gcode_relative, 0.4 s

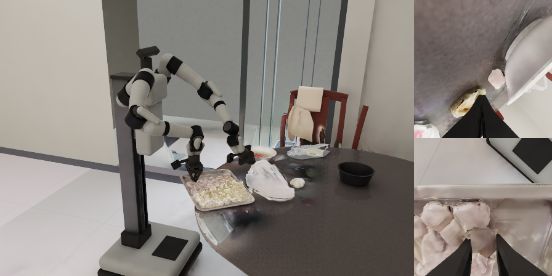R 308 -174 21, 0 -1 -100, -60 80 0, 24. L 544 73 46, 42 61 -67, -15 78 61, 0. Camera 906 -1659 820, -32 88 -34, 94 34 0

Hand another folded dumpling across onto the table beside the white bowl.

T1 G91 G1 X-2.1 Y0.4 Z4.5 A0.0 B0.0 C0.0 S22.7
T2 G91 G1 X-8.2 Y-5.4 Z7.5 A-2.5 B1.2 C2.0 S38.0
